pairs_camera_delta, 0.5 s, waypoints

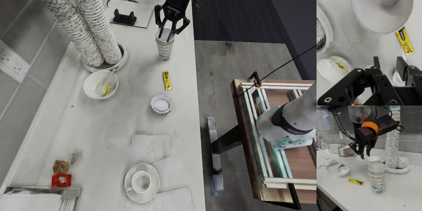R 26 -275 584, -31 63 71, 90 43 1, 32. Camera 584, -1 -45 -89

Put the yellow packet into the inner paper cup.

position x=+16 y=+102 z=+34 rotation rx=+36.2 ry=+1.9 rz=-16.9 grip=+15
